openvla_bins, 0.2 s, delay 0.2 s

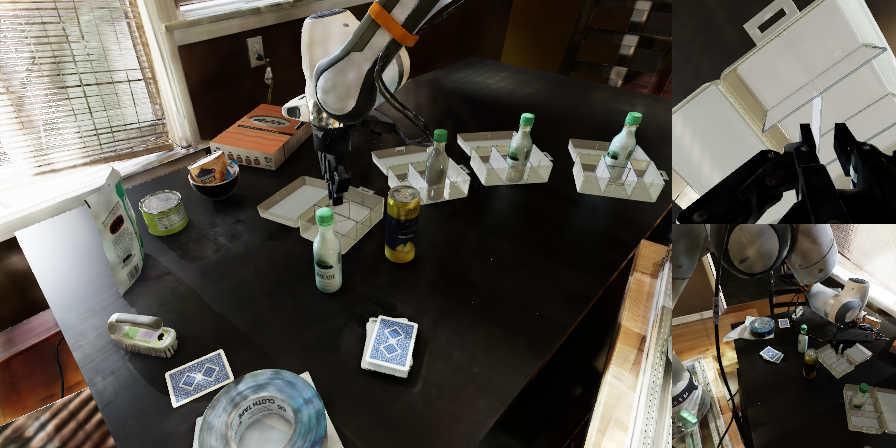R -1 -57 866, 4 80 60, 32 56 -76, 22. Camera 546, -3 -80 -60

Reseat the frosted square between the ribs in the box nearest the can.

128 131 130 128 128 128 63
